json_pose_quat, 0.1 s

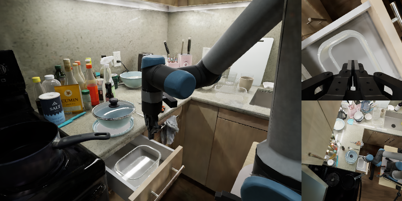R 445 9 41, 3 -1 -100, -87 49 -3, 1. Camera 103 429 420, 58 -71 -39, -77 -63 0
{"arm": {"position": [0.445, 0.009, 0.041], "rotation": [0.013, -0.505, 0.863, -0.012], "gripper": 0.001}}

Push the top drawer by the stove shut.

{"arm": {"position": [0.364, 0.063, 0.019], "rotation": [0.016, -0.620, 0.784, -0.017], "gripper": 0.000}}
